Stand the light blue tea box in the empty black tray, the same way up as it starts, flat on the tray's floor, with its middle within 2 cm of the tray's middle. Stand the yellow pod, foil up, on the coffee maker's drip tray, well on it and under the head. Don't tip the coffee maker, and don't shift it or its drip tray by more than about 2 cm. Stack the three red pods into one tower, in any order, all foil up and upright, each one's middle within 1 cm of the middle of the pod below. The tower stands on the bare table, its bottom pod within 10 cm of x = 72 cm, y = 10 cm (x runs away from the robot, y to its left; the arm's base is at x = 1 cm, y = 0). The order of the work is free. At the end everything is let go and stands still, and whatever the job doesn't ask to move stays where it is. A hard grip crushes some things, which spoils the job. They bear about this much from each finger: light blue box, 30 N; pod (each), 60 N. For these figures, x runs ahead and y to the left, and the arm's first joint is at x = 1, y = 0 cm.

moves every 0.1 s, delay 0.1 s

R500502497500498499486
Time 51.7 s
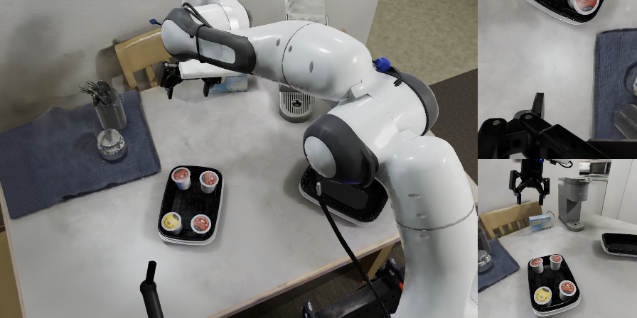C556 R465732453480597489407478472088e546645363

R499504494500497499486
R498514485500491497489
R498525476500485494500
R498540464501476491500
R498550456502470488500
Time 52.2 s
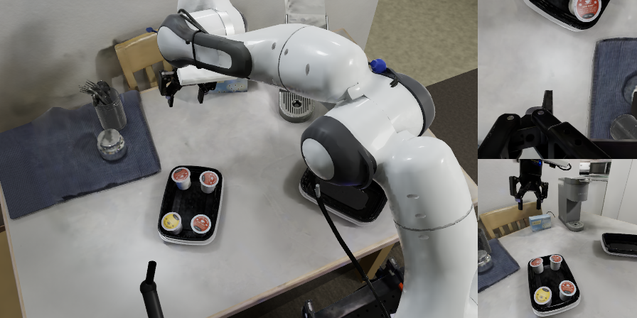C556 R463736449483598488409480464074e545645362

R498553452503467487500
R498552452504466487500
R499545457505468489500
R500538462506471491500
R502529470505476493500
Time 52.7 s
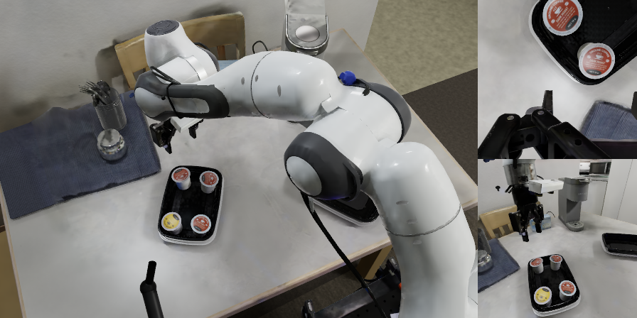C556 R460755431504599487427494432074e538648359

R503523476505480494500
R505516485504485496500
R505511491503489498500
R506505497502493499500
R506501500502496499500
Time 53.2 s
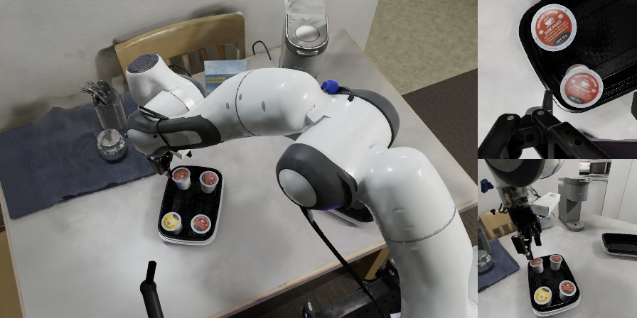C556 R459764422512599493442501418074e534648356

R505499501502497500500
R505499501502497500500
R505499501
R505498501
R505497500
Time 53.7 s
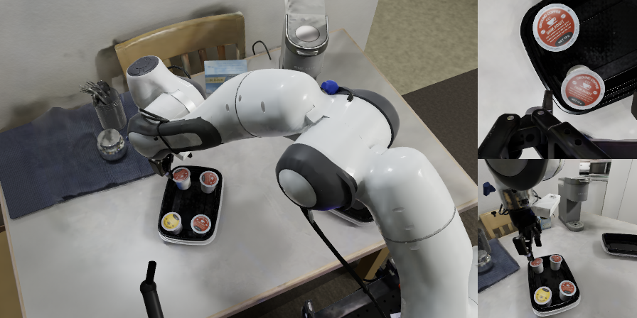C556 R460765423513599494444502417074e534648356

R504496500
R503496499
R502497500
R502499500
hold
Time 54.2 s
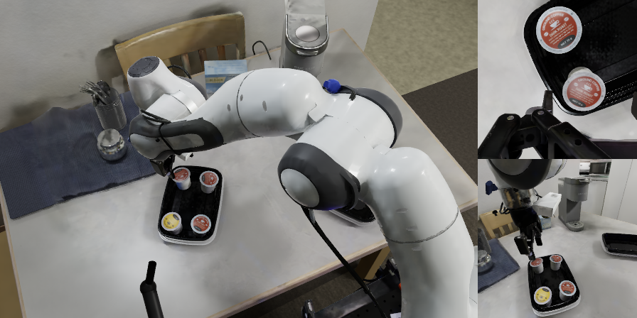C556 R461764422513599495445503416074e535646355

hold
hold
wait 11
R497510502498500500500
R495518503
R493524504497501501500
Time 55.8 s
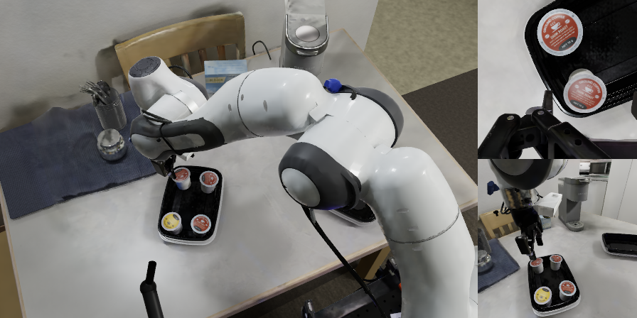C556 R461764422513599495445503416074e535647355

R492525505497501501500
R492519505497501502500
R492516503497501502500
R492512502498501502500
R492511500
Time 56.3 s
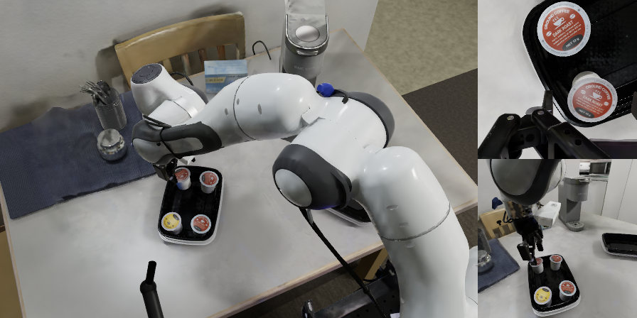C556 R461772423514599493445502416074e533651358

R492511499
R493512499
R493512499
R493510499
R493507499
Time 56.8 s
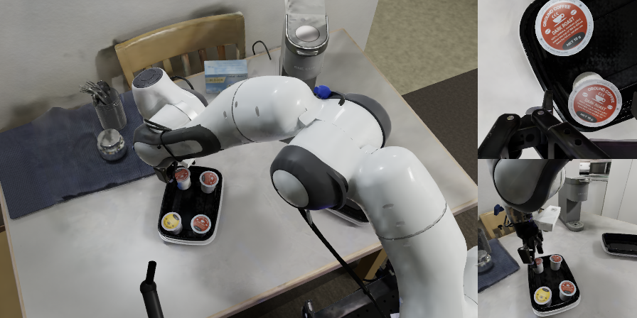C556 R461775424513599493445502416074e533653358

R493504500
R493502500
R494502499
R495502499
R496502498
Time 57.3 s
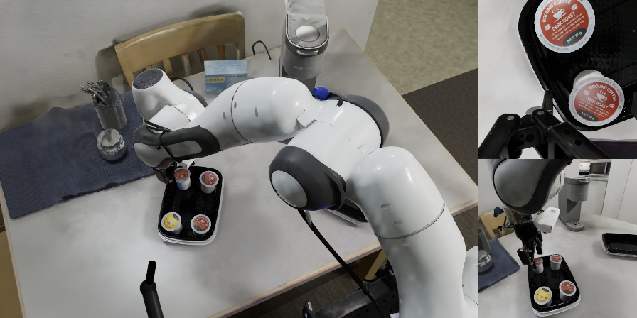C556 R460776424513599493445501417074e532654359

R497501498
R499500498
hold
R502499499
R502499499
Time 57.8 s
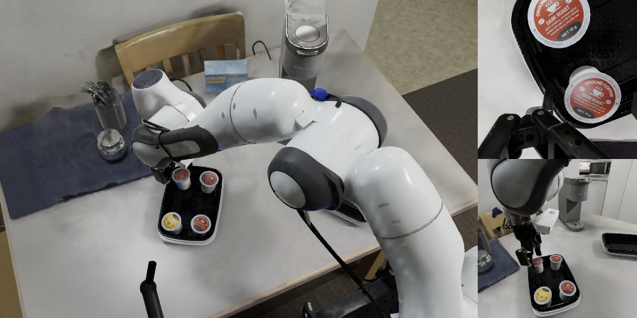C556 R459777424511599492444500417074e532655359

R502499499
R501499499
hold
hold
hold
R501500500500500500460
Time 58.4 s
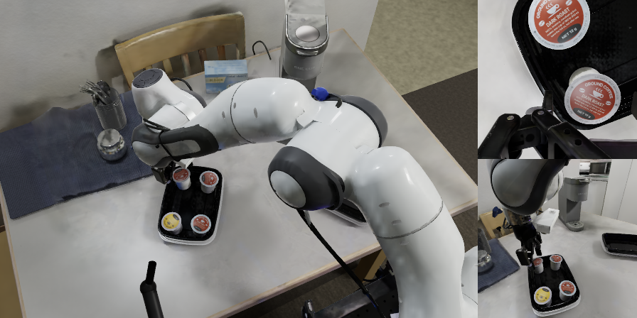C556 R459777424512599492444500417074e532655359

R501500500500500500460
R501500500500500500460
R501500500500500500460
R501500499500500500460
R501500499500500500460
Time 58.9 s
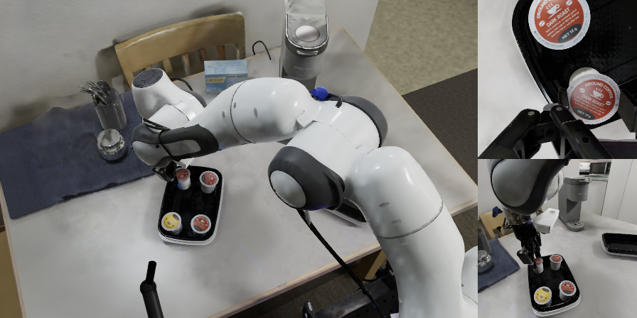C556 R459776424512599492444500417050e532655359

R501500499500500500460
R501500499500500500460
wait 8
R501494499
R501488499
R501476499
R501464499
R503461502
